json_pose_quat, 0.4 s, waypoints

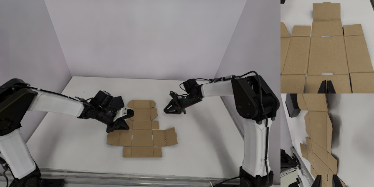R 382 -141 68, -1 79 -61, 1 -61 -79, 14. L 253 69 79, 1 -76 -66, -100 -2 1, 0. Camera -172 1 675, 75 1 -66, 2 -100 1
{"right": {"position": [0.382, -0.141, 0.068], "rotation": [0.441, -0.898, -0.007, 0.004], "gripper": 0.014}, "left": {"position": [0.253, 0.069, 0.079], "rotation": [0.293, 0.650, -0.636, 0.294], "gripper": 0.000}}

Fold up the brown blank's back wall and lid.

{"right": {"position": [0.392, -0.131, 0.065], "rotation": [0.421, -0.907, 0.001, 0.010]}, "left": {"rotation": [0.293, 0.651, -0.636, 0.295]}}
